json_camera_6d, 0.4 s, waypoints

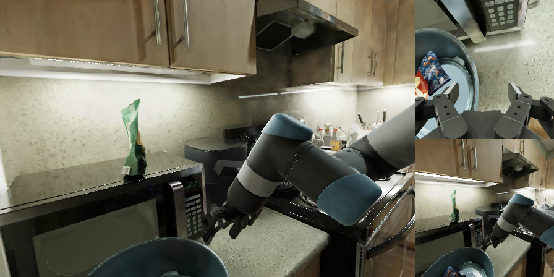R 30 223 464, -40 84 36, 80 13 58, 70. Camera 450, -5 -99 -14
{"arm": {"position": [0.030, 0.223, 0.464], "rotation": [-0.440, -0.523, 0.730, 0.804, 0.133, 0.580], "gripper": 0.070}}

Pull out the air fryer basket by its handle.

{"arm": {"position": [0.036, 0.214, 0.468], "rotation": [-0.440, -0.542, 0.716, 0.804, 0.118, 0.583], "gripper": 0.085}}
